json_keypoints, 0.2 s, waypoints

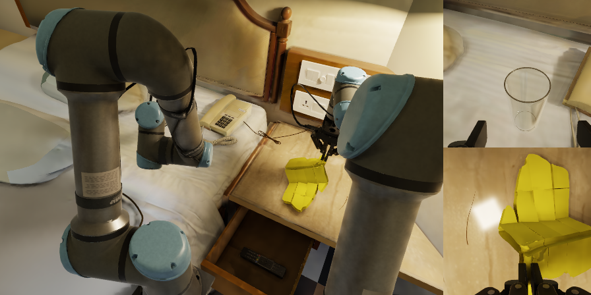R 596 27 340, -1 1 -100, 3 100 1, 7. L 499 595 381, 74 35 -58, 43 -90 0, 88. Camera -211 -3 1047, 65 35 -68, 48 -88 0
{"right": {"points": [596.8, 26.6, 460.3, 595.7, 13.7, 340.3, 596.6, 40.9, 340.4]}, "left": {"points": [410.5, 553.3, 450.0, 522.1, 546.8, 380.7, 476.2, 644.1, 381.2]}}

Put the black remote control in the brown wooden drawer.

{"right": {"points": [612.3, -22.1, 440.3, 610.8, -31.4, 320.3, 611.5, -11.4, 320.4]}, "left": {"points": [410.7, 552.9, 449.0, 522.4, 546.2, 379.9, 476.7, 643.4, 380.2]}}
